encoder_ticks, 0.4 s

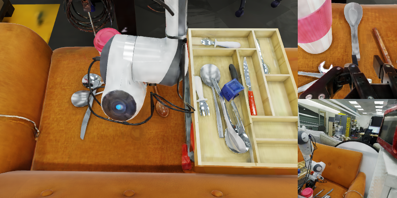R joints 5 85 -8 -80 22 121 -7, 385 5 48, -66 17 -73, 21 98 4, 31. Camera 776 -18 634, -45 7 -89, 17 99 0
2107,3019,1957,1136,2294,3419,1963,31

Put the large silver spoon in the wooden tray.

2107,3015,1951,1140,2270,3397,1985,31
